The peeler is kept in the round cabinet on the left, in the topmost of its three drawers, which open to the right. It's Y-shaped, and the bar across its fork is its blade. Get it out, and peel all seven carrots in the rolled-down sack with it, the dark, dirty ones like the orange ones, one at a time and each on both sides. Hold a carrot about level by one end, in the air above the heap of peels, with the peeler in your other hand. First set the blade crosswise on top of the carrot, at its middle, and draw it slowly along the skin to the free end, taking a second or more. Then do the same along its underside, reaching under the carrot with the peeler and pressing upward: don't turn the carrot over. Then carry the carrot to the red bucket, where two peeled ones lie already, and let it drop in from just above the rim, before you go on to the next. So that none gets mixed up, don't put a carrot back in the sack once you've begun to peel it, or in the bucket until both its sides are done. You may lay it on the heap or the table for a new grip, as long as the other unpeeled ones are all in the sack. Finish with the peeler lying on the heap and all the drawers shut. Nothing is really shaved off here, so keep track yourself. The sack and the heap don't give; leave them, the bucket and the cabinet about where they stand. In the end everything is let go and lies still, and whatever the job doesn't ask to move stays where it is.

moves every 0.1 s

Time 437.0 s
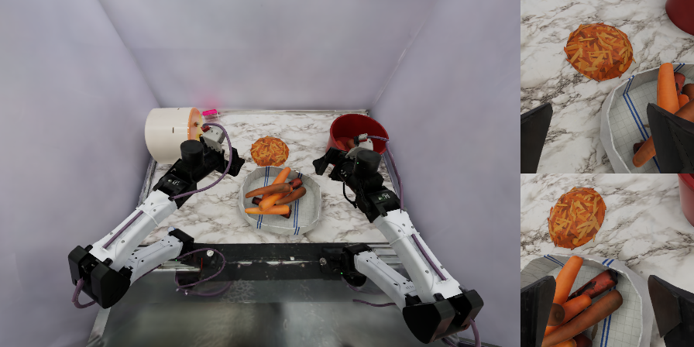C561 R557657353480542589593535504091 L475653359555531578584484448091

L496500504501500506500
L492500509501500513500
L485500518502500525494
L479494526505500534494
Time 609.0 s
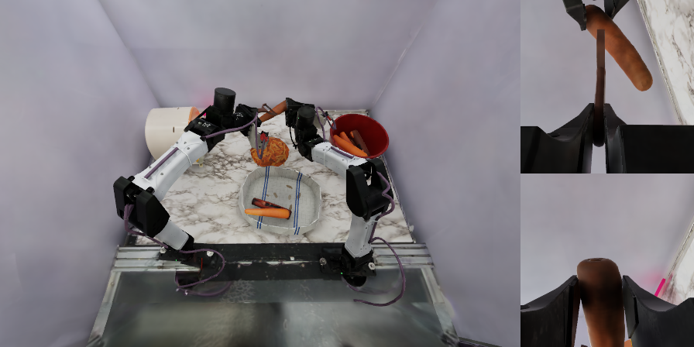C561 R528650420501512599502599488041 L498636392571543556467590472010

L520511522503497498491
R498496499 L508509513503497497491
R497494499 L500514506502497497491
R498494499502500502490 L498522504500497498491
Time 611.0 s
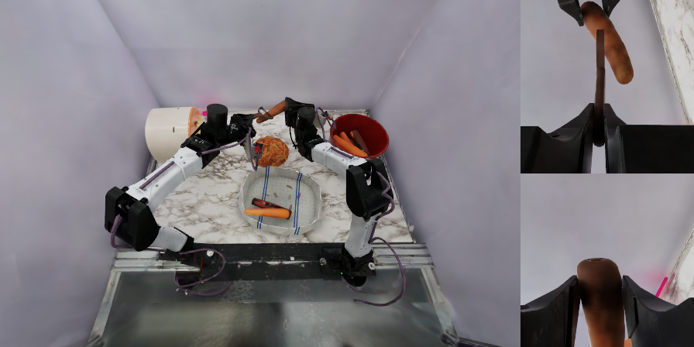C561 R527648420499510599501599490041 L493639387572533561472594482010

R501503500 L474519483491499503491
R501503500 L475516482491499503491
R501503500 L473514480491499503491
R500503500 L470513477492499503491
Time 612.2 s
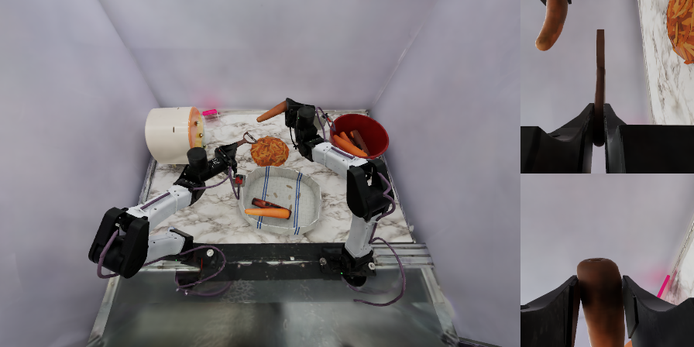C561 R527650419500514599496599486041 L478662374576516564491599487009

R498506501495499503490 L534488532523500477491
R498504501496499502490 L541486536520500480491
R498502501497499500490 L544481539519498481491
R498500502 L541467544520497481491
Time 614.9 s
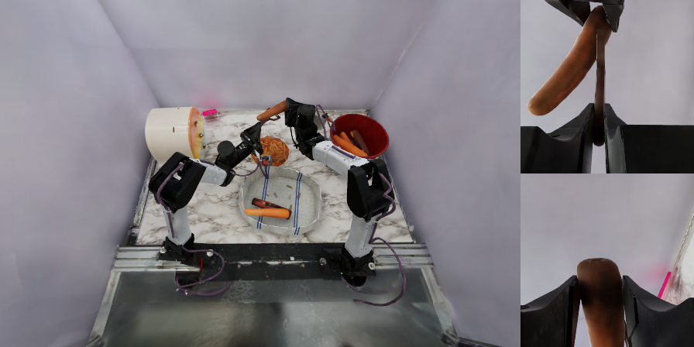C561 R527649420499516599493598484041 L500656395575484564514599509010

R499505500 L497472497
R499506499 L493473493503501499491
R499506499 L490473489505501498491
R499506499 L486473486506501498491
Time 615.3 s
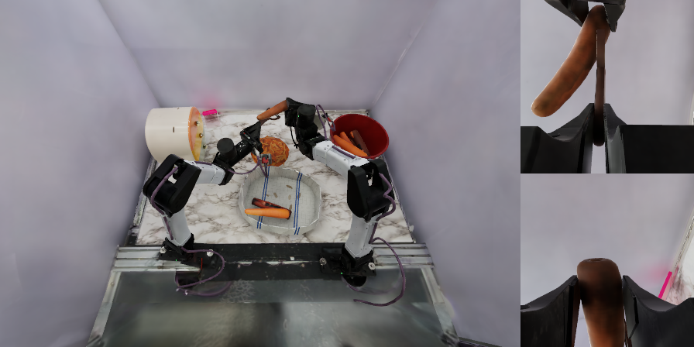C561 R527649420499516599493598484041 L500655395575487565512599505010

R499506499 L483473483507501498491
R499507500 L479473481507501497491
R500507500 L478474481507501497491
R501506500 L479475481507501497491
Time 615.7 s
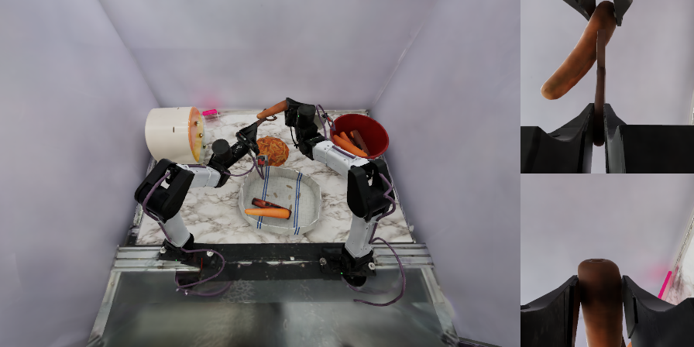C561 R527649420499516599493598484040 L496653392575488565513599504010

R501506500 L479476481508501498491
R501506500 L480476481508501498491
R501505500 L480477481508501498491
R501503501 L480477481508501498491
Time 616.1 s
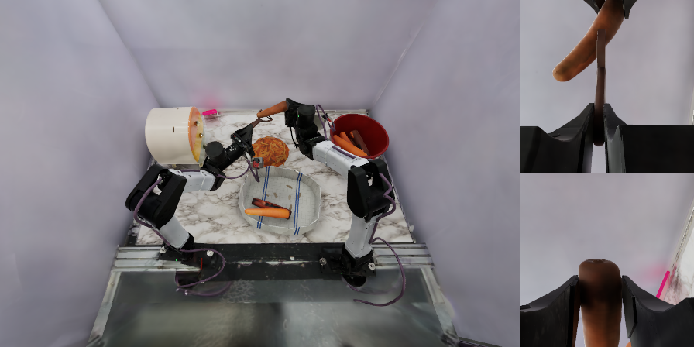C561 R527650420499517598493598483039 L492651388575487565513599505010

R501503500 L480478480507501498491
R501502501 L481482481507501498491
R500502501 L481486481507501498491
R500501501 L483494482507502498491
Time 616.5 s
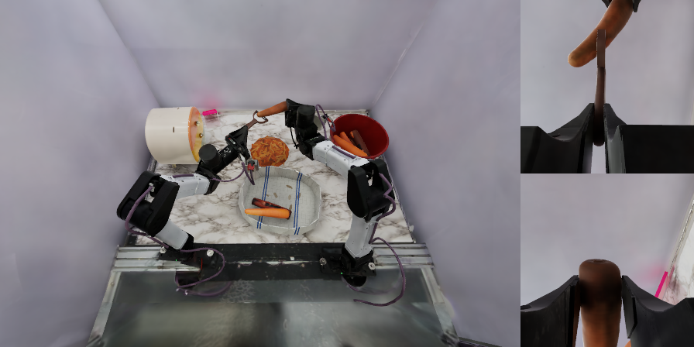C561 R527651420500518598494598482039 L487650385574486565514599506010

L483500482506502499491
L488499485506502499491
R499497501 L492498488504502499491
R499496501502500502490 L495499491503502500491
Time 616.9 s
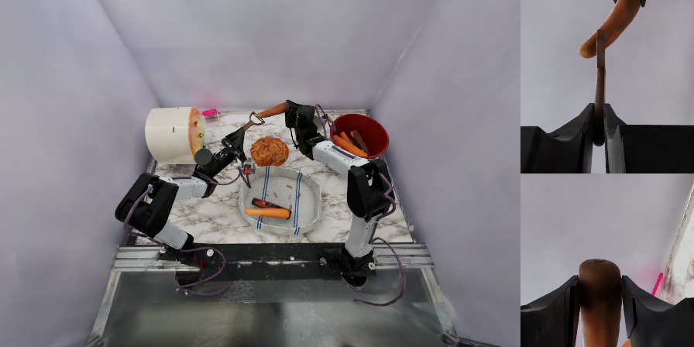C561 R528652419500520598495598480039 L484650382574483565515598509009

R499496501502500502490 L496499492
R499496501502500502490 L496499492
R499496501502500502490 L496499492
R499496501 L497500494
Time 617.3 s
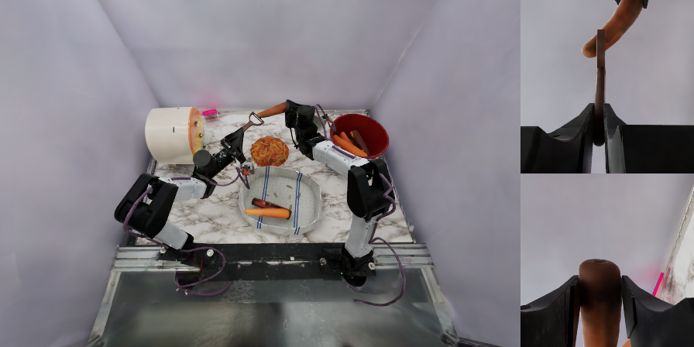C561 R528651420500519598495598481039 L484649381575481564516598511009

R500497501 L498501496
R500498501 L500503499
L500504500
L500505501
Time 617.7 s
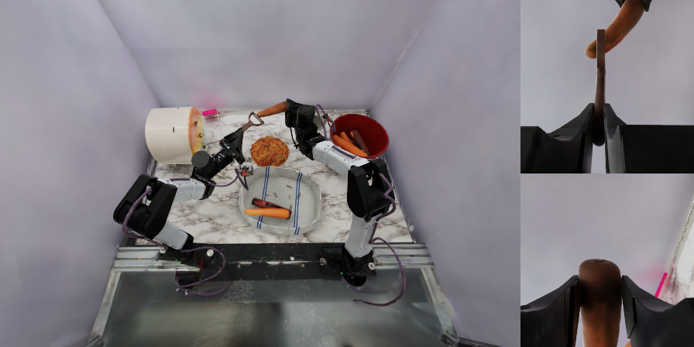C561 R528650420500518598494598482039 L484648380576480562516598512009

L500505501
L500505501
L500504502
L500504502
L500504501
L500504501
L500503501
L500503501
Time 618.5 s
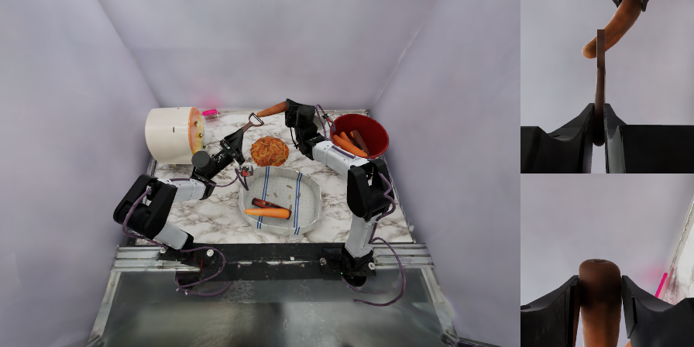C561 R528650420500518598494598482039 L484649380576481563515598511009

hold
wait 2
L504509501
L508518502
L516523507
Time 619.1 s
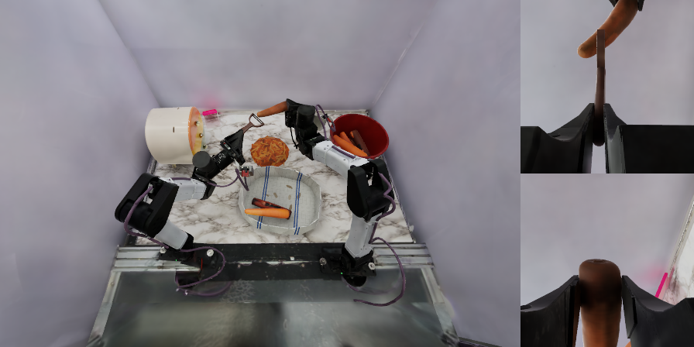C561 R528650420500518598494598482039 L484652381576482563514598510009

L522525512
L529515518
L534501524505499497491
L536488529507498495491
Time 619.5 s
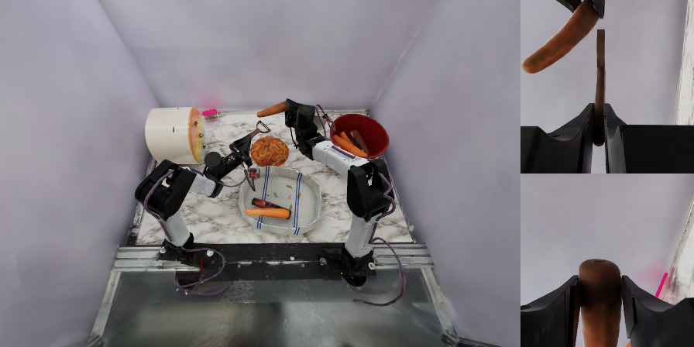C561 R528650420500518598494598482039 L492663386577488563512599505010

L535488529507498495491
L527490523506498496491
L521493517505498497491
L513491510504498497491
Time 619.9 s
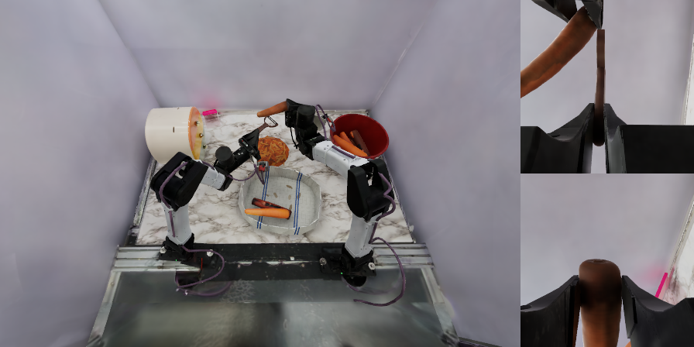C561 R528650420500518598494598482039 L498663393576486563513599507010

L509489506504498497491
L508489503504499497491
L507490503503499497491
L507490503503500497491
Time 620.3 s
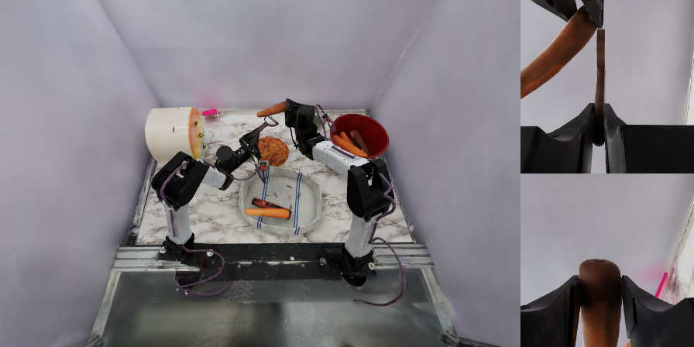C561 R528650420500518598494598482039 L499663394576485564513599508010

L507490502503500497491
L507491502503500498491
L504494501
L501497500
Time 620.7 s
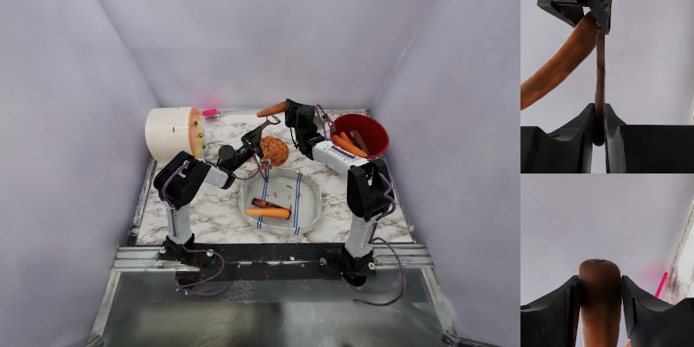C561 R528650420500518598494598482039 L501661394576482563514598510010

hold
hold
hold
hold
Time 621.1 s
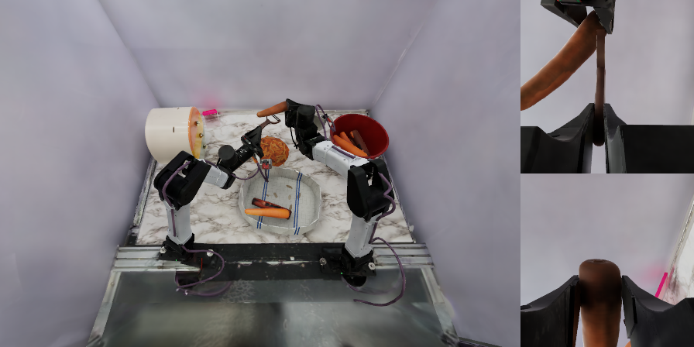C561 R528650420500518598494598482039 L501660394575481563515598511010

hold
L497493502
L495485504
L495478504
L498470502
L497462501
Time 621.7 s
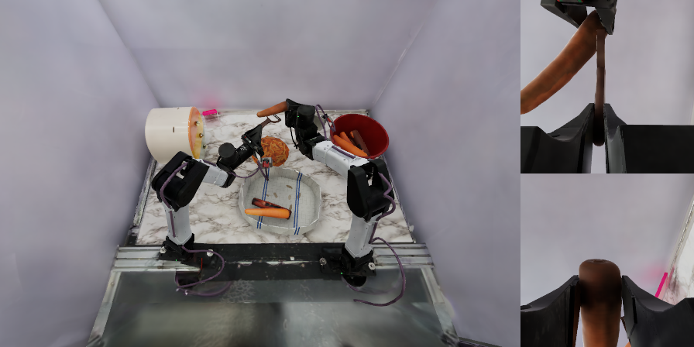C561 R528650420500518598494598482039 L501658395575483563514598510010

L497460500
L495468499
R500502500 L493469497
R500503499 L489470493503501498491
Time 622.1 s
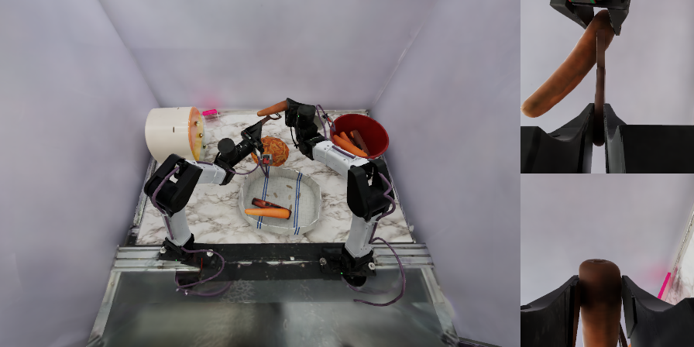C561 R528650420500517599493598483039 L501655395576486564512599507009

R500503500 L485469491504501497491
R500503500 L481468488505500497491
R501504500 L479468485505500496491
R501504500 L477468483506500496491
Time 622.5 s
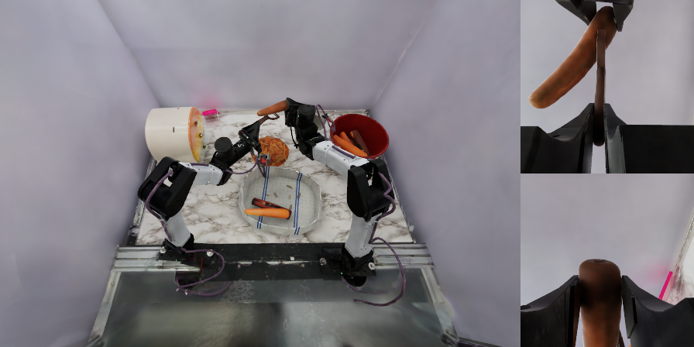C561 R527649420499516599492598484039 L498653393576488564511599505009

R501504500 L478468483506501496491
R501504500 L478469483506501496491
R501504500 L478468482507501496491
R501504500 L479468481507501496491
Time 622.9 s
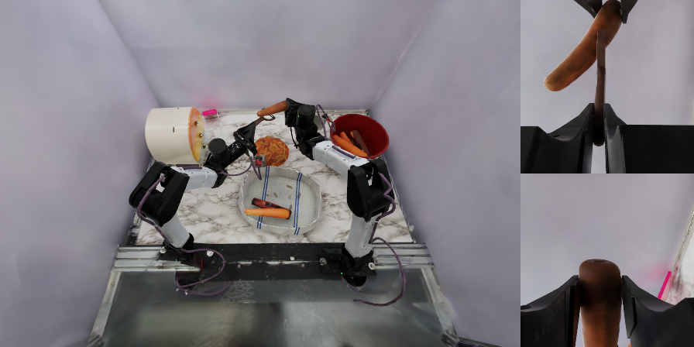C561 R527650420499517599492598483039 L494651390576489564511599505010

R501503500 L479467481507501496491
R501502500 L479466481507501496491
R501502500 L479466481508501496491
L479468481508501495491
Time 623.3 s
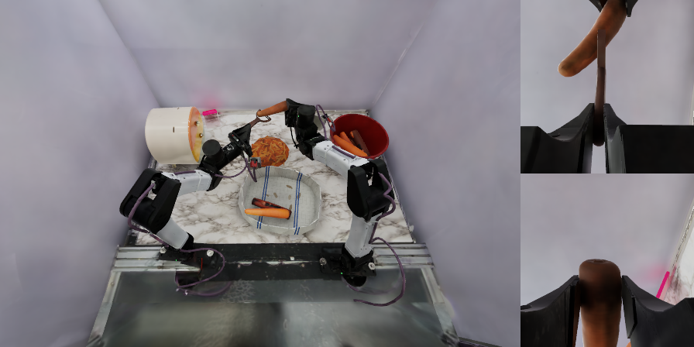C561 R527650420499517598493598483039 L490650387576490565511599504010

L480471480508501495491
L480476480508501495491
L481482480508501496491
L485482484508501496491
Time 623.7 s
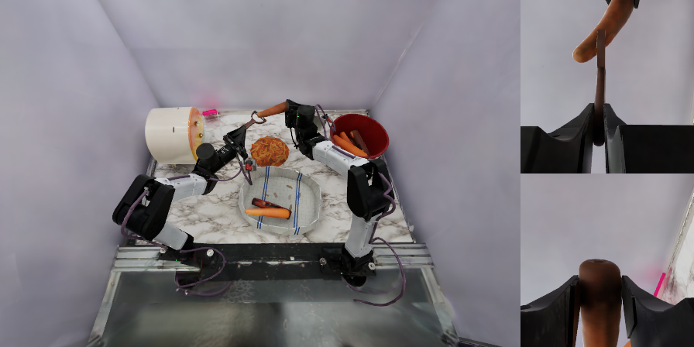C561 R528651420500519598495598481039 L485649384575488565512599505010

R500497500 L489482487507501496491
R500495501 L493482490507502496491
R500495501 L494482490506502497491
R499495501 L494482491506502497491
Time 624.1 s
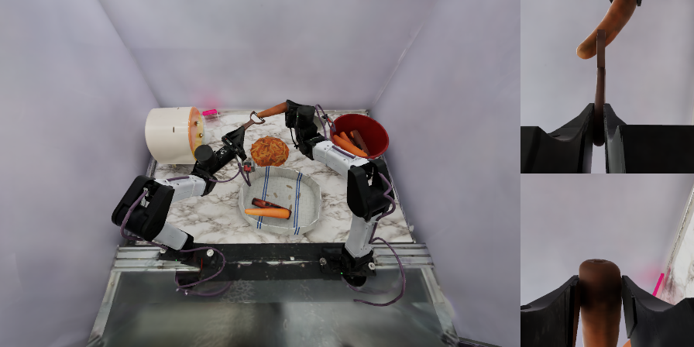C561 R528651420500519598495598481039 L485649383575487565512599506009

R498495500 L494482491506502497491
R499496500 L495483492506501497491
R500496501 L497486493505501497491
R500498500 L499489496504501498491
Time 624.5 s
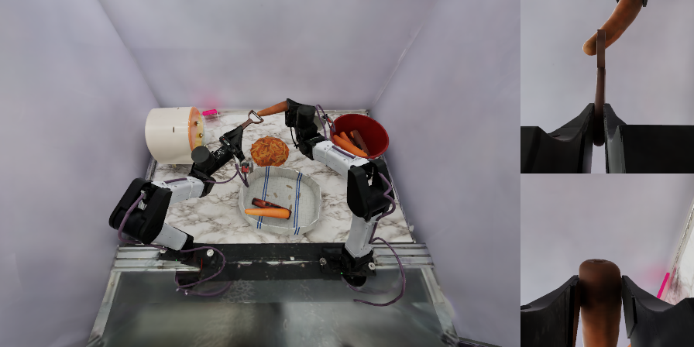C561 R528650420500517598492598483039 L483646382575484564514599509009

L500492497503501498491
R499502499 L501493498
R499503499 L501494499
R500504499 L501495499
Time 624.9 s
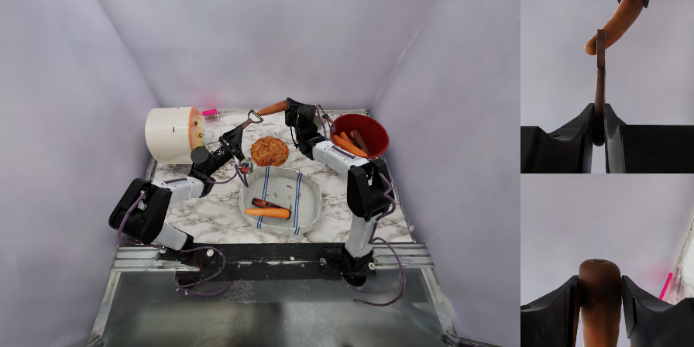C561 R528649420500516599492598484039 L483646382575483564515598509009

R500504499 L501495499
R500504499 L501495499
R499504499 L501495499
R500504499 L501495499
R500504499 L501496499
R500504500 L501496499
R499504499 L501496499
R500504499 L500496499
R500504499 L500496500
R500504500 L500496500
R499504499 L501496499
R499504499 L501496499
R500504499 L492496494
R500503500 L484496489
R500503500 L473496479500500500491
L463494473499499499491
R507492501502498499490 L462504481482500497491
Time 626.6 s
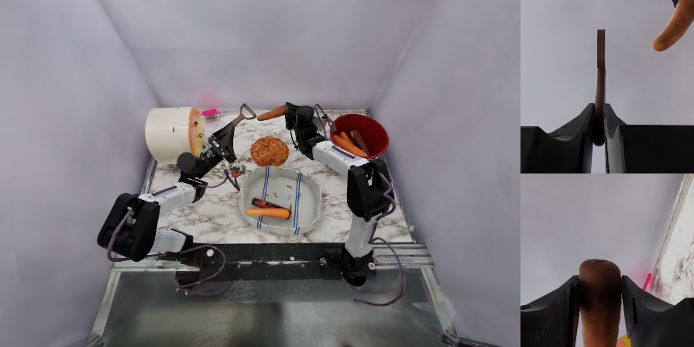C561 R528655419500523597501597477039 L475631372575468558520594526009

R513484502504495497490 L467530496460503497491
R525481501503489488490 L474547512442505496491
R537479500501485481490 L477555520432507494491
R543474497501482475490 L478557522427507492491
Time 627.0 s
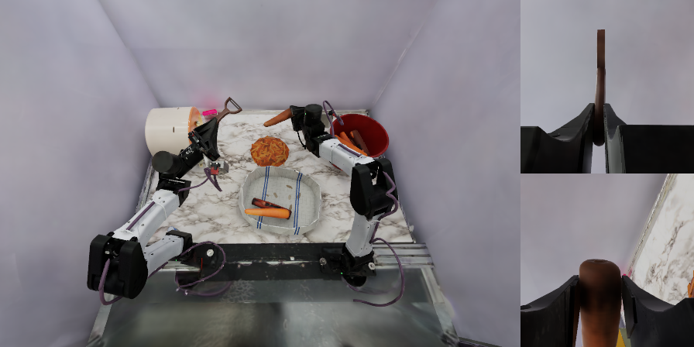C561 R536660420495531595519594471039 L465620368575472559527596511009

R541466494502479473490 L476560521423507491491
R535458493503476472490 L474561516420507489491
R531453495504475471490 L472558511419508487491
R531452495504474470490 L470555506418508485491
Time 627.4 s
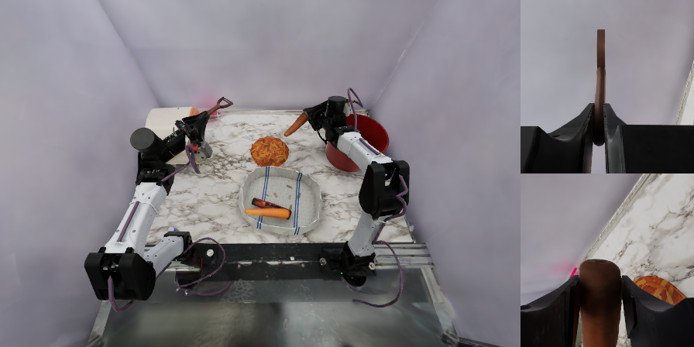C561 R551661420488542590552580470039 L458617371578489562533591475009

R533457494504475469490 L469554503416508483491
R534465494502475468490 L469554500414507481491
R535474494500475468490 L468551495413507479491
R536485496498476467490 L466544490412507477491
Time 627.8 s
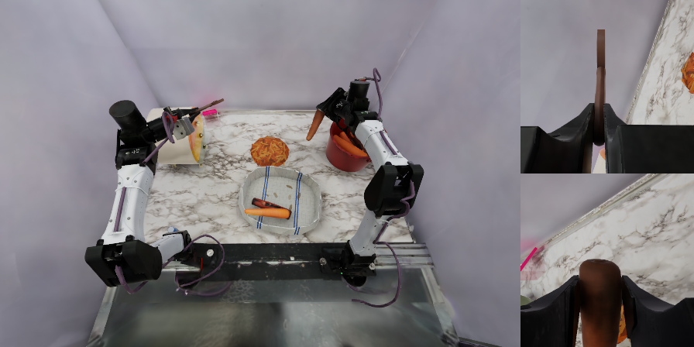C561 R562653418482547587577561483039 L451616374580504560537577447009

R537498497496476467490 L464538486411506476491
R538512497494477466490 L467536483416506476491
R539516496493477466490 L469533480421505477491
R540517496494478466490 L474532477428504478491
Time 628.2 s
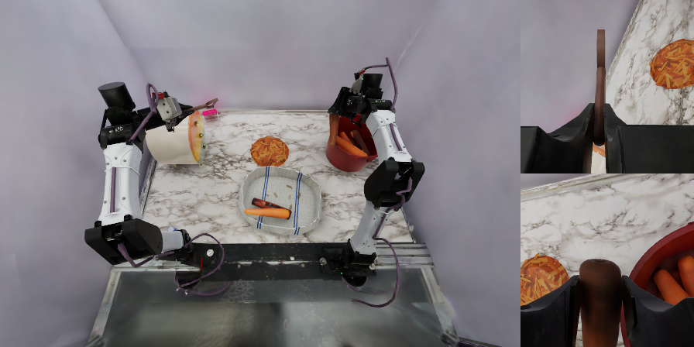C561 R576657417482560578597526502039 L445618377581517556539555426009

R541515497495478466490 L479531475435504479491
R540516498496479468490 L484529472441503480491
R540517500497480469490 L489529471447503481491
R533513502499485475490 L494528470452502482491
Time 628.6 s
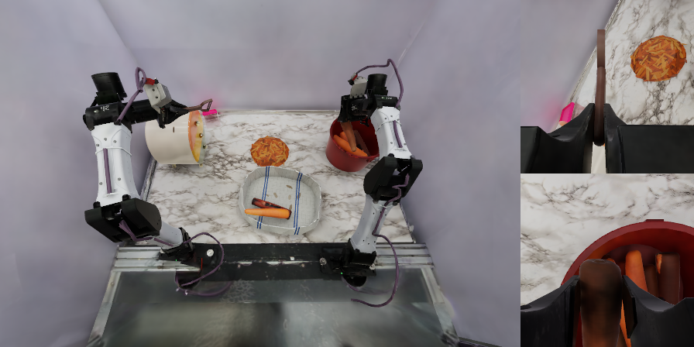C561 R588665415486571569597497523039 L440618378582524551541538417009

R526506504501489481490 L499528470457502483491
R516497507503495488490 L503528470462502484491
R509491509505498494490 L507528471467501485491
R506489510505501498490 L508525473471501487491
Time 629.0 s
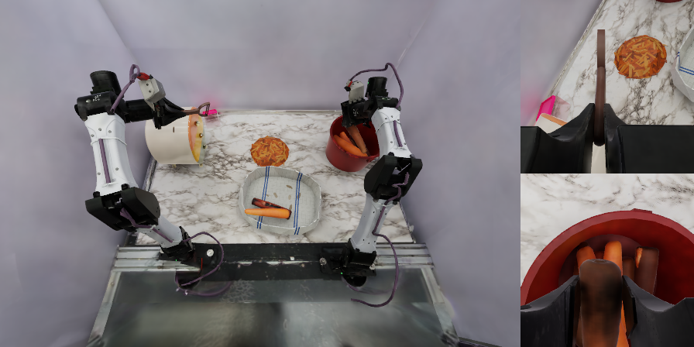C561 R592668413489575566593485533039 L439619376584526548541527413009

R505488511506502500490 L507523477473501488491
R504488511506503500490 L507523477473501488491
R504489510506504501490 L507522479474500488491
R504489510505504501490 L506520480476500489491
